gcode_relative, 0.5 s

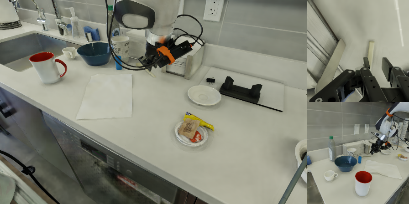R 632 -84 53, 32 33 -89, -91 38 -19, 27. Camera 66 -427 399, 67 40 -63, 51 -86 0

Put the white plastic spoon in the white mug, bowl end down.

G91 G1 X4.7 Y5.7 Z-14.6 A0.0 B0.0 C0.0 S28.5
